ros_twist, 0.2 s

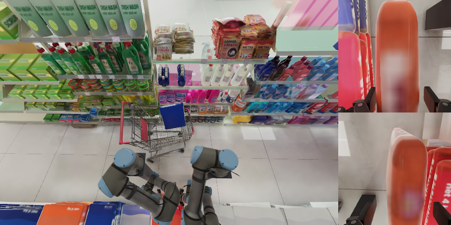R -205 -52 -929, 5 27 -96, -100 -1 -6, 88. L -207 154 -954, 6 -6 -100, 100 1 6, 71. Camera -178 13 740, 51 4 -86, 2 -100 -3

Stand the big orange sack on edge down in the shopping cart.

right_twist: {linear: {x: 0.000, y: 0.004, z: -0.019}, angular: {x: 0.00, y: 0.00, z: 0.00}}
right_gripper: {position: 0.088}
left_twist: {linear: {x: 0.000, y: 0.000, z: 0.000}, angular: {x: 0.00, y: 0.00, z: 0.00}}
left_gripper: {position: 0.071}
